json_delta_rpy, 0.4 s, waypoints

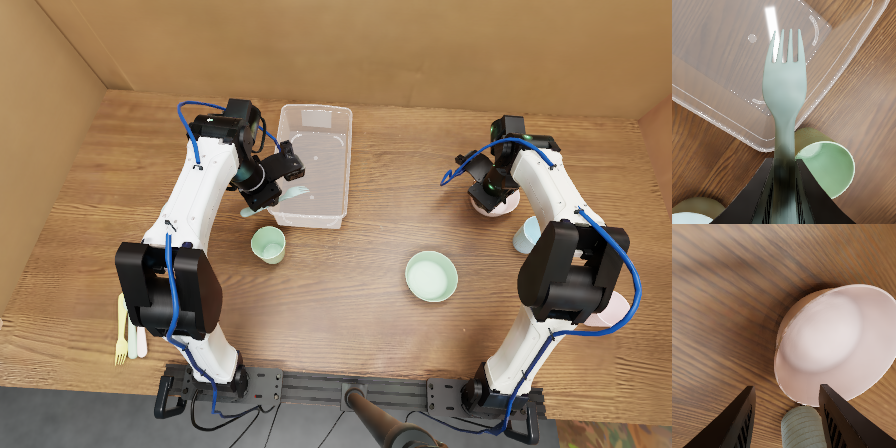R 436 -293 86, 13 -16 -98, 64 -74 20, 43. L 363 198 161, 4 -23 -97, -81 -57 9, 14. Camera 29 50 862, 38 1 -92, 6 -100 1

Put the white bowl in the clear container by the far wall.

{"right": {"position": {"x": -0.3, "y": 0.0, "z": 2.7}, "rotation": {"roll": 0.0, "pitch": -0.9, "yaw": 0.0}, "grip": 0.45}, "left": {"position": {"x": 41.5, "y": -57.7, "z": -4.0}, "rotation": {"roll": 1.4, "pitch": 1.7, "yaw": -10.9}, "grip": 0.00}}
